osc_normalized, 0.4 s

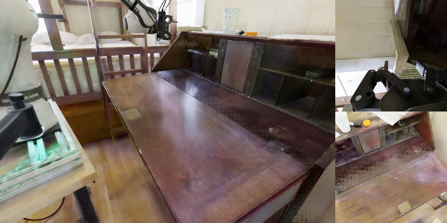R 860 207 271, 99 -13 -8, -8 2 -100, 72. Camera 35 -673 296, 57 67 -47, 76 -65 0

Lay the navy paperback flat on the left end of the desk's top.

[-0.053, 0.066, 0.006, 0.005, 0.038, -0.071, -0.64]
